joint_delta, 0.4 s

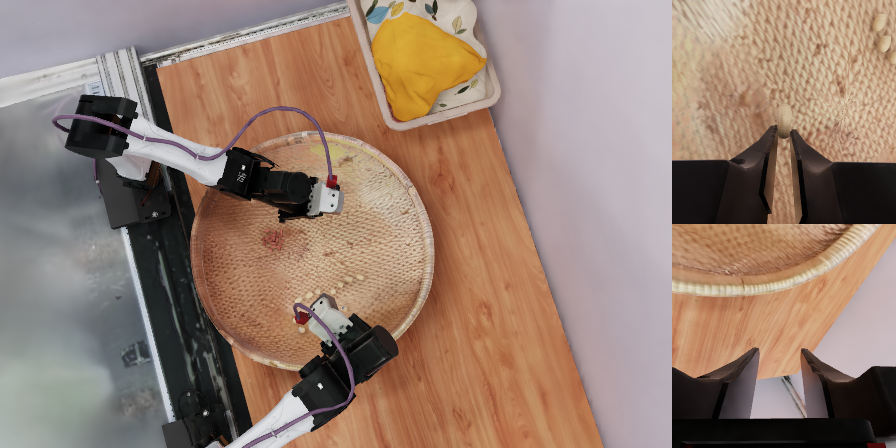R joints 21 91 90 -62 -6 -97, 371 -183 228, 38 26 -89, 78 43 45, 36. L joints -30 86 48 -7 -2 -7, 328 117 89, 61 -32 -72, -39 -92 8, 12. Camera 282 -125 1493, 6 14 -99, 96 -28 2

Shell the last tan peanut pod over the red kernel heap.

R719527528531576509499 L512370409715683587497
